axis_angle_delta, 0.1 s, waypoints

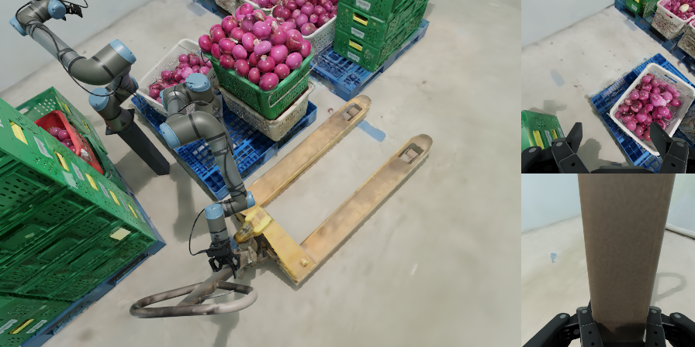R -961 -351 534, -84 -4 -55, 0 100 -7, 53. L 376 330 940, 50 0 -87, 1 -100 0, 88. Camera -1166 -642 1894, 45 7 -89, -9 -99 -12

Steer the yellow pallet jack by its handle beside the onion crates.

right position: 0.9 -2.4 -0.4; rotation: -0.09 0.08 0.99 5.4; gripper: 1.2
left gripper: 8.8
